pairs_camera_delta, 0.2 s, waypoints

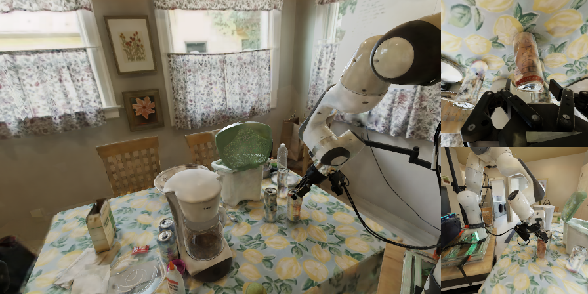R 329 203 940, -44 69 58, -49 35 -80, 75. Camera 702, -6 -92 -38

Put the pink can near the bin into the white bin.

position x=-2 y=+5 z=+2 rotation rx=+0.4 ry=+0.6 rz=+0.5 grip=-3
